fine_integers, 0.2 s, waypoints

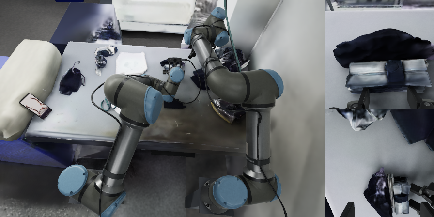R 825 -165 125, 1 36 -93, -100 3 0, 88. L 755 -67 19, 72 5 -70, 6 -100 0, 54. Camera -90 -33 982, 49 1 -87, 7 -100 2
82500,-16484,12544,-19899,20516,3681,8760,75523,-6658,1883,-28670,-898,-12105,5449

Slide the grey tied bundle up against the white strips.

82498,-16476,12570,-19933,20434,3693,8741,75936,-6830,1883,-28466,-1605,-12014,5496
